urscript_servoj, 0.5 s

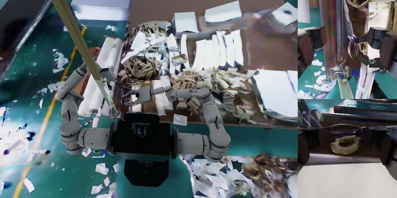R joints -26 88 145 56 14 26 -129, 488 226 37, -4 86 -50, 100 5 0, 57. L joints -148 -62 135 -96 -69 104 -54, 564 316 141, 6 -26 -96, 0 -97 26, 101. Camera -199 -45 1393, 46 3 -88, 6 -100 0
servoj([-0.4561, 1.5319, 2.5394, 0.9748, 0.2360, 0.4571, -2.2455]) # right
rq_move(111) # right
servoj([-2.5783, -1.0775, 2.3602, -1.6793, -1.2005, 1.8094, -0.9449]) # left
rq_move(3) # left

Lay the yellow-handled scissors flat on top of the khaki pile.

servoj([-0.4297, 1.4369, 2.5754, 1.1679, 0.2326, 0.3368, -2.2733]) # right
rq_move(114) # right
servoj([-2.5755, -1.0832, 2.3585, -1.6848, -1.2007, 1.8016, -0.9456]) # left
